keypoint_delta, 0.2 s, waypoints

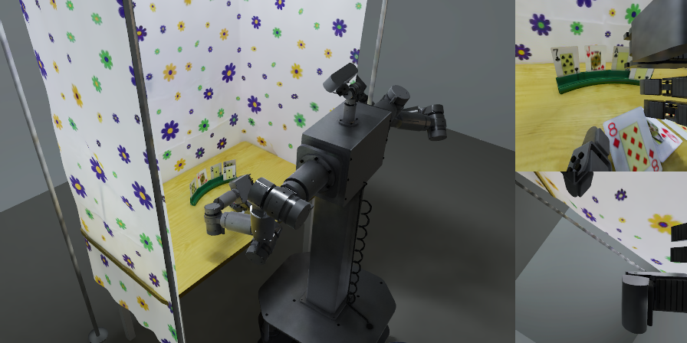R 329 859 1951, -75 33 56, 27 94 -19, 124, tips -60 -29 152, -103 -169 146, -78 -190 142, -6 -90 64. L -104 1209 1574, -62 72 32, 29 -17 94, 59, tips -57 76 133, -70 147 128, -43 163 129, -11 105 32. Camera 1280, 0 56 83, 100 0 0

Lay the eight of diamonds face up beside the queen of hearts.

R500500500499496501501504500t500500500m500499500 L483514510497501495500499503t500499500i500500500m500500500r500500500
